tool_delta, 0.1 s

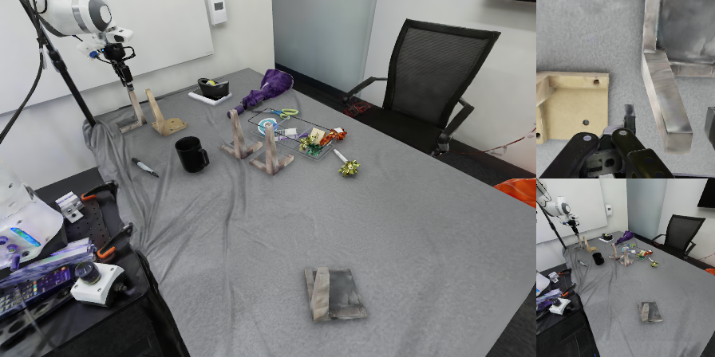R -592 435 1062, -2 100 2, -65 -3 76, 56. Camera 611, -4 68 74, 100 6 0

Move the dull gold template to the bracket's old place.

R503499500499500499500
